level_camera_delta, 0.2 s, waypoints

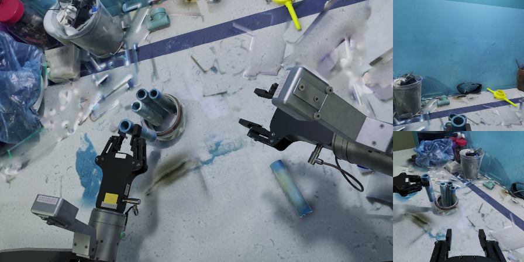R -87 526 187, -81 37 45, 49 1 87, 44. L -316 552 180, 17 8 98, 99 0 -17, 23. Camera 685, -32 91 28, 94 33 0

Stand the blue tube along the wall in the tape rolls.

R500500500500500500501 L503502508501500500477
